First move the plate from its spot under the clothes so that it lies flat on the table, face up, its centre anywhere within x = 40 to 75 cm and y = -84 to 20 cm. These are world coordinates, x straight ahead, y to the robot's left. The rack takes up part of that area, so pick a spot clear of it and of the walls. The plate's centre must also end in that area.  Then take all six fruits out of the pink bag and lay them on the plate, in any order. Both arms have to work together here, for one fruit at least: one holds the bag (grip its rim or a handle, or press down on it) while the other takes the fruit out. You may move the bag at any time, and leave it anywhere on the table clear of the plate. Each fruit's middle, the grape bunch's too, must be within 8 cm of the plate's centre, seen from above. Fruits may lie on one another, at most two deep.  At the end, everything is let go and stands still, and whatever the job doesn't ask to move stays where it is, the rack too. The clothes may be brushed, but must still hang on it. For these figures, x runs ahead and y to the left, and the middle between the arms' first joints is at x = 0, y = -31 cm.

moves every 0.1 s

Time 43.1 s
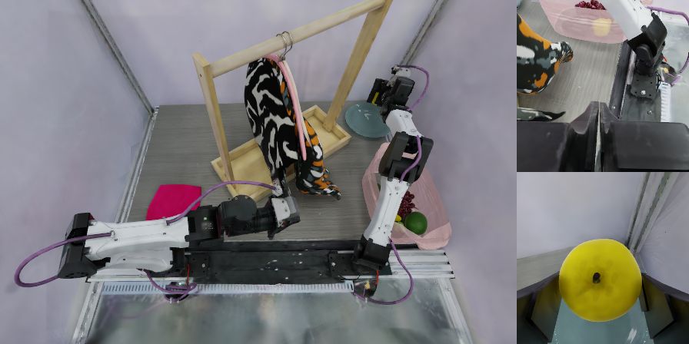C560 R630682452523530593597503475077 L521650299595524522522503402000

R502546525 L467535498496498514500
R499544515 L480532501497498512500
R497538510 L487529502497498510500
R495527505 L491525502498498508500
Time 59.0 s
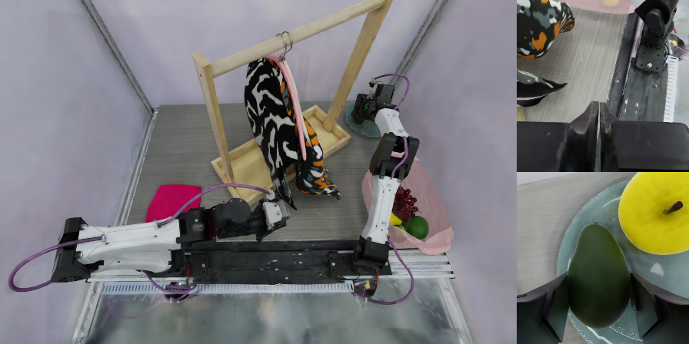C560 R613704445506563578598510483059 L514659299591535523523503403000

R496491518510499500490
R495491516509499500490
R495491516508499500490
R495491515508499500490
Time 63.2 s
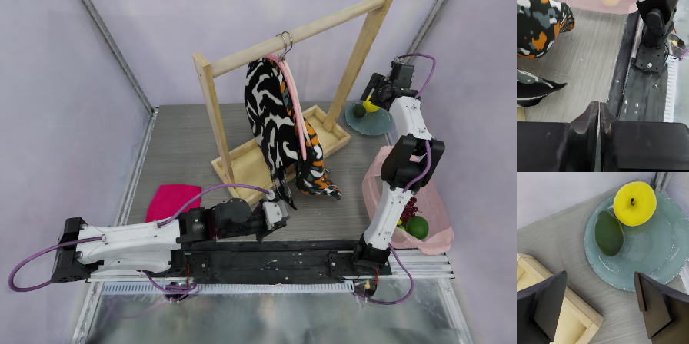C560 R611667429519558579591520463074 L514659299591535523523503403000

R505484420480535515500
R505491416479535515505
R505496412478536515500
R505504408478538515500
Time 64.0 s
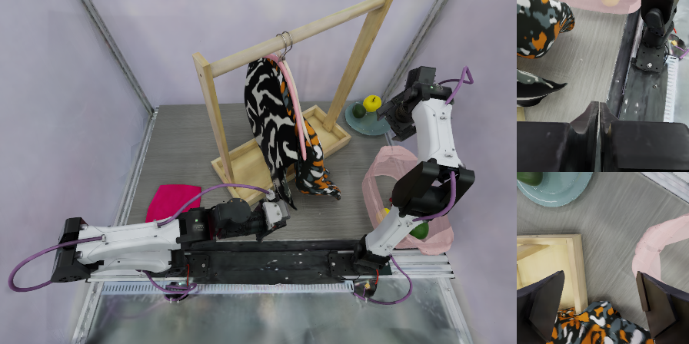C560 R610661382536585540544522413079 L514659299591535523523503403000

R506522407481540513500
R505521408481539513500
R504520408480539512500
R503519409480537512500
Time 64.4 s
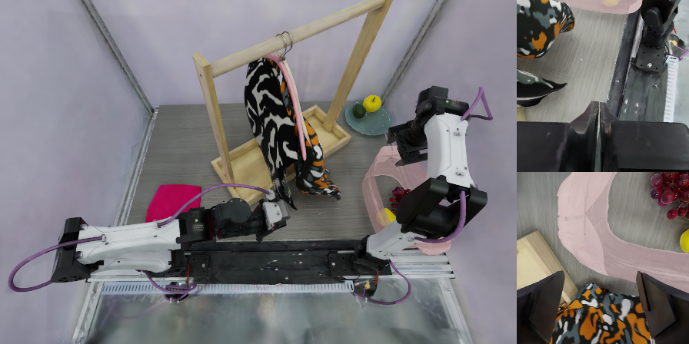C560 R611664357533593516508515401079 L514659299591535523523503403000

R501520410480536513500
R499518419481532512500
R496515429483528511500
R494512448486520509500
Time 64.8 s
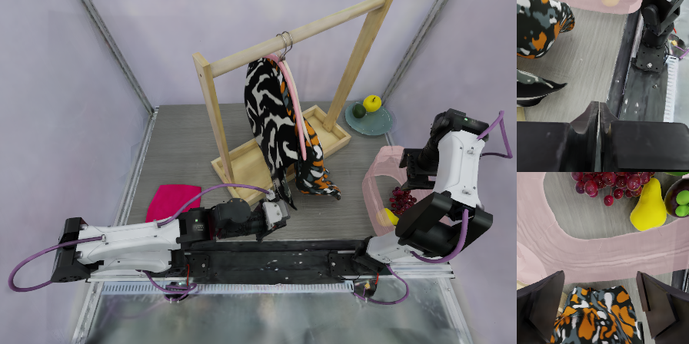C560 R613668335526596497477504403079 L514659299591535523523503403000

R493510460488514508500
R494508473489508506500
R494507481490505505500
R495506484491503504500
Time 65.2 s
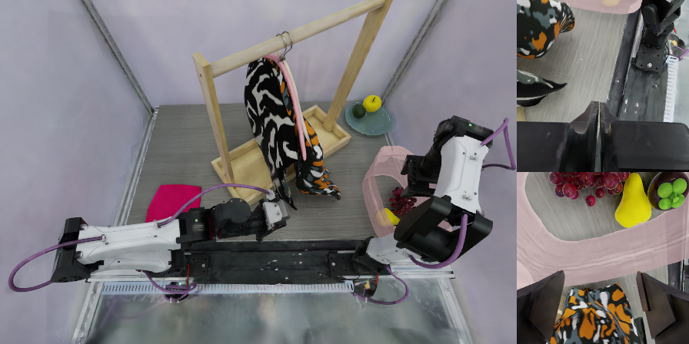C560 R612668331523597494470501405079 L514659299591535523523503403000

R496506485491503504500
R496506486491503504500
R496506486491502504500
R496506487492502504500
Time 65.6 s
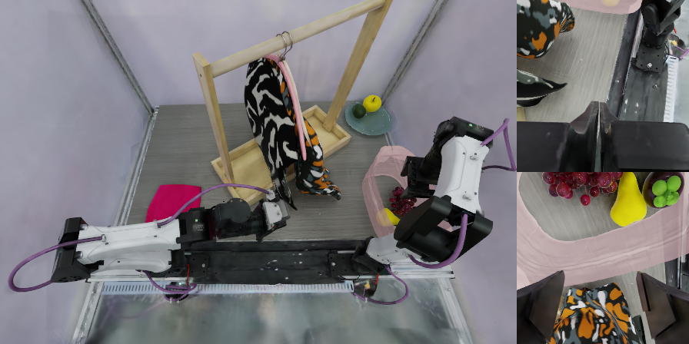C560 R611669329522597491469498405079 L514659299591535523523503403000

R498506491494501503500
R499505494495501502500
R500503497
hold
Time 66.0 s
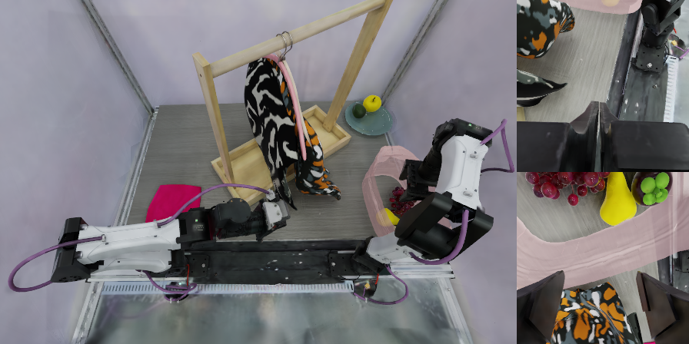C560 R610670327518597486468493406079 L514659299591535523523503403000

hold
R502499501
R502499501
hold
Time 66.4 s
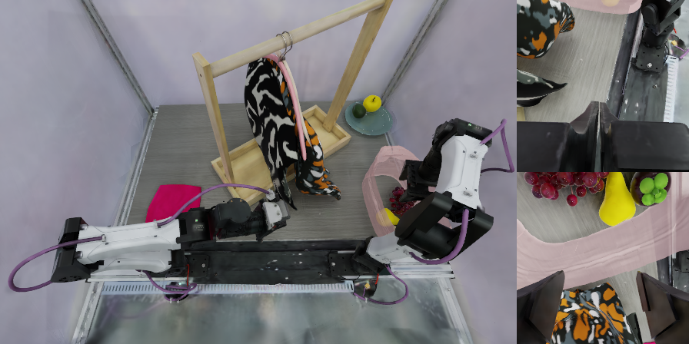C560 R611670327519597485468492406079 L514659299591535523523503403000

hold
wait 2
R501506499499500501500
R500512498497499503500
R500530493491499508500
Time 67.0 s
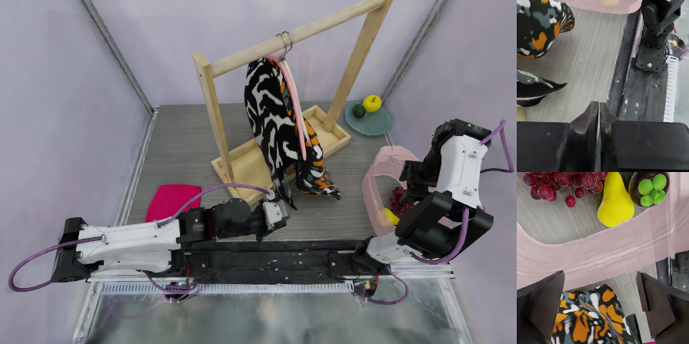C560 R611671327518597483467490406079 L514659299591535523523503403000

R500546489485499512500
R501558487488498510500
R501562487494497506500
R501558489501497501500
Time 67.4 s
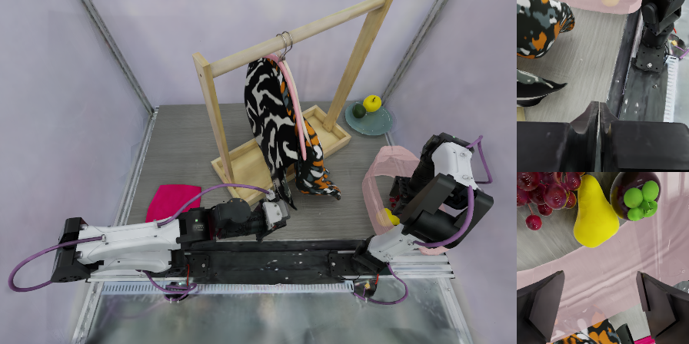C560 R609689320506594467468471410079 L514659299591535523523503403000

R504554494505497499500
R506544500507497497500
R507536503507497497500
R506528505506497497500
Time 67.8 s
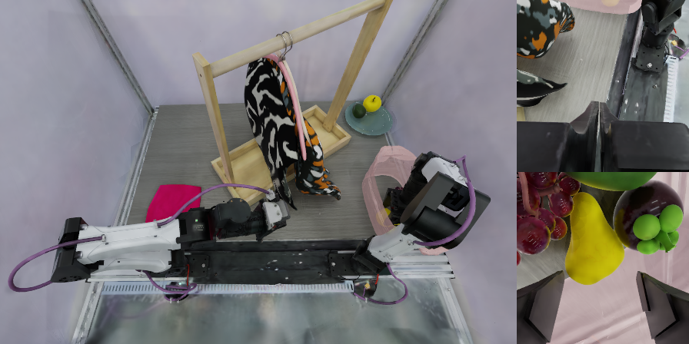C560 R609703317507595469469472409079 L514659299591535523523503403000

R505523504505498498500
R503518502503498499500
R502513501502498499500
R501508501
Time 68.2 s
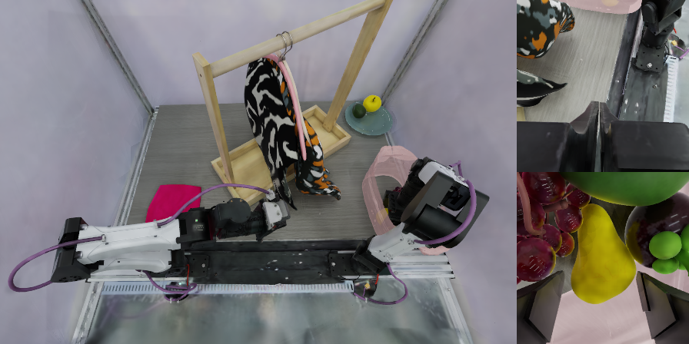C560 R610708317509595471468475408079 L514659299591535523523503403000

R501505500
R500504500
R499503499
R498503499
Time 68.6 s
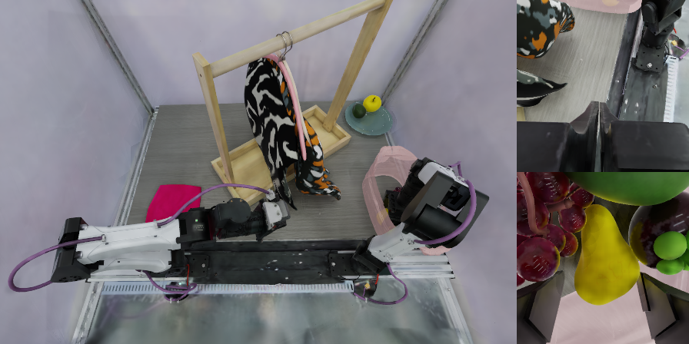C560 R610708318509596472468476408079 L514659299591535523523503403000

R498503499
R498502499500498501460
R499501500500499501460
R499501500501499501460
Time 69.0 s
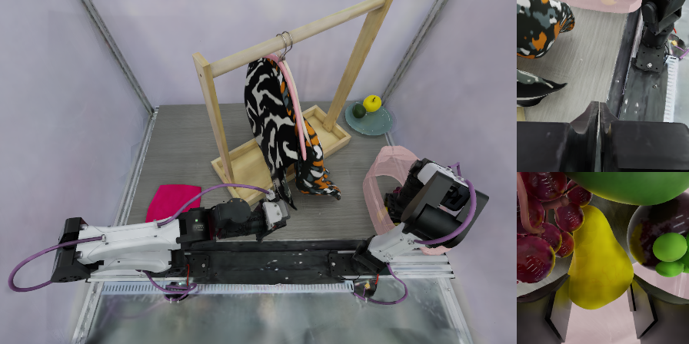C560 R610709317509596472470476408055 L514659299591535523523503403000

R499500500501500501460
R499500500500500501460
R499500500500500501460
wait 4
R500495502
R500490503
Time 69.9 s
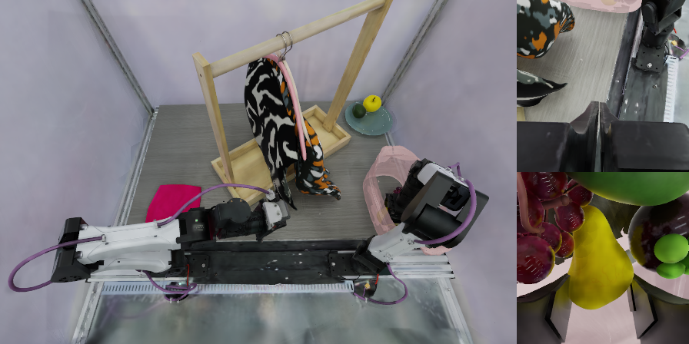C560 R610709317509596472470476408055 L514659299591535523523503403000

R501477506
R503465509
R503451512503500498490
R501443512505501496490
